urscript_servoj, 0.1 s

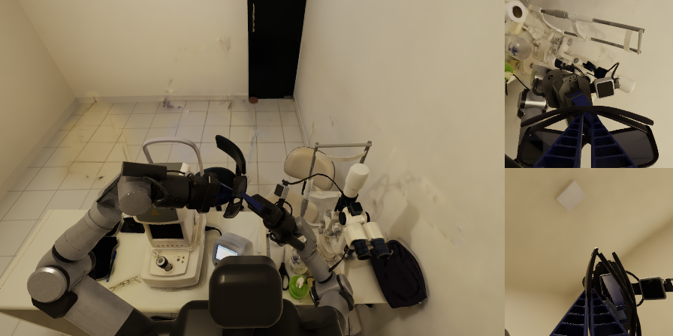R joints -41 -30 14 -115 0 -33 31, 333 -20 605, 4 54 84, 76 53 -37, 5. L joints 47 134 106 -97 145 58 -4, 348 7 581, 32 -81 -50, 46 -33 83, 11. Camera -102 -40 1178, 68 -1 -73, -3 -100 -1
servoj([-0.7200, -0.5180, 0.2444, -2.0151, -0.0014, -0.5808, 0.5428]) # right
rq_move(243) # right
servoj([0.8257, 2.3427, 1.8491, -1.6996, 2.5341, 1.0190, -0.0641]) # left
rq_move(228) # left

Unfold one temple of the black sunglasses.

servoj([-0.7200, -0.5189, 0.2443, -2.0156, -0.0015, -0.5804, 0.5428]) # right
rq_move(255) # right
servoj([0.8546, 2.3404, 1.8426, -1.6771, 2.5454, 1.0219, -0.0316]) # left
rq_move(122) # left
